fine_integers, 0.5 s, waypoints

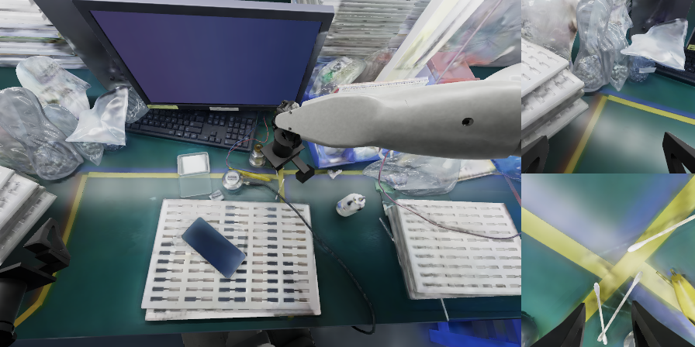R 492 -274 18, 0 0 -100, -28 96 0, 37. L 444 251 195, 93 0 -37, 0 -100 -1, 89. Base. Camera 264 -91 597, 34 -19 -92, -36 -93 6
49190,-27406,1776,-4434,31076,27,3699,44387,25126,19499,-25983,87,-17519,8929,0,0,0

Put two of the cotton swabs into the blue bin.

49149,-27399,1301,-4357,31025,108,3151,44387,25126,19499,-25983,87,-17519,8929,-36,13,-1
